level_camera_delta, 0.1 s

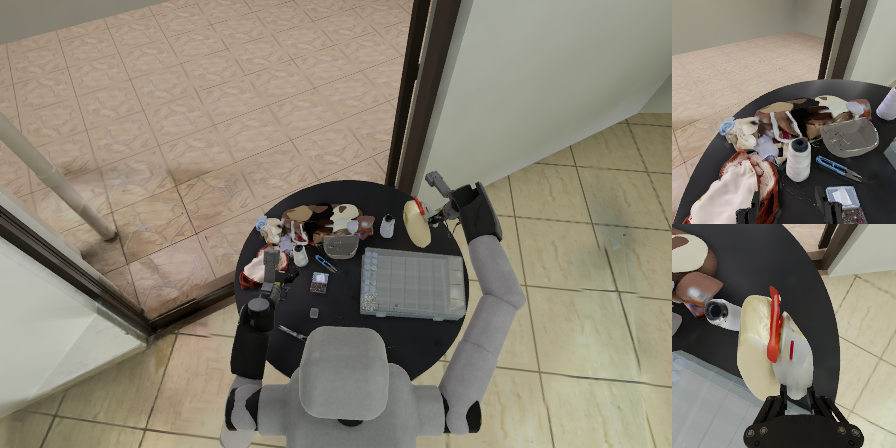R 346 1162 742, -10 95 29, 93 -1 36, 23. L -186 1200 581, 13 55 82, 99 -1 -15, 70. Camera 1327, -1 85 53, 100 1 0

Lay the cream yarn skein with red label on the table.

R500531507500505500477
